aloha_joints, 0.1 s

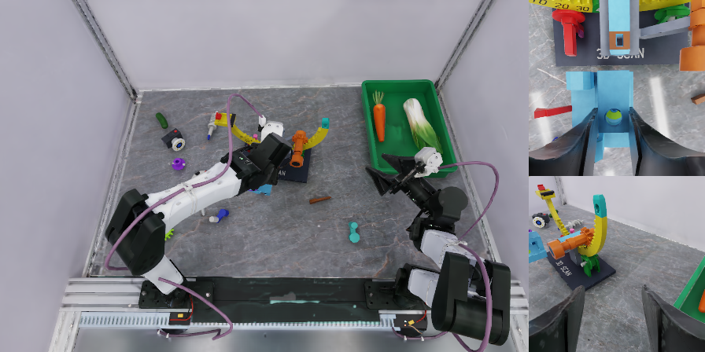R joints -14 65 11 68 -53 12, 295 -235 202, 76 64 14, 65 -76 0, 55. L joints -46 93 71 -32 -26 -27, 311 59 137, 67 -9 -74, -18 -98 -4, 28. Camera -149 24 948, 48 4 -88, 1 -100 -4
[-0.796, 1.624, 1.234, -0.558, -0.446, -0.471, 0.34, -0.244, 1.131, 0.191, 1.195, -0.930, 0.201, 0.68]

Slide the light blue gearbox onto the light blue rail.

[-0.794, 1.614, 1.246, -0.524, -0.441, -0.469, 0.16, -0.244, 1.131, 0.191, 1.195, -0.930, 0.201, 0.68]
